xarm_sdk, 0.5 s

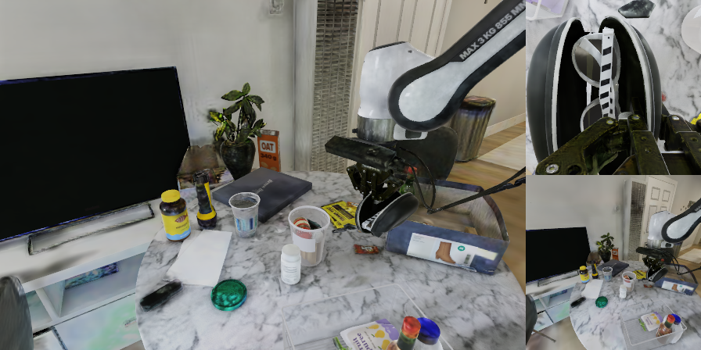R 503 24 221, -4 0 -100, 99 -14 -4, 16. Camera 262 597 592, 65 -61 -44, -70 -72 -3
arm.set_servo_cartesian([502.7, 24.2, 220.8, -177.9, 0.6, 81.7])
arm.set_gripper_position(150)

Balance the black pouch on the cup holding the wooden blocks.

arm.set_servo_cartesian([576.2, 45.8, 214.5, -176.5, -0.1, 81.7])
arm.set_gripper_position(0)
